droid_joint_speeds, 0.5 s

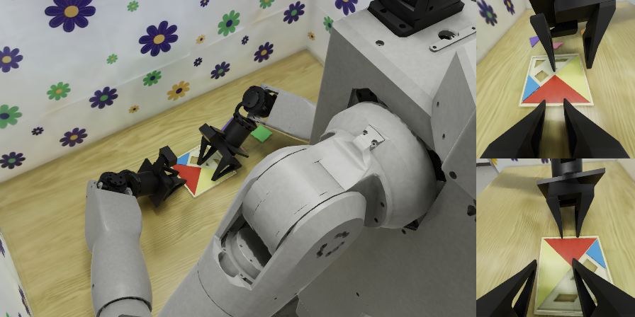R joints -7 -9 31 90 24 -19 73, 434 120 35, -12 78 -62, 99 9 -7, 59. L joints -2 40 -19 -91 4 -3 63, 460 192 17, 11 -82 -56, -99 -7 -8, 30. Camera -206 431 1068, 50 -31 -81, -53 -85 0

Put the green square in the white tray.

[0.12, 0.01, -0.07, 0.09, -0.15, -0.08, -0.36, 0.34, 0.00, 0.00, 0.00, 0.00, 0.00, 0.00, 0.00, 0.66]
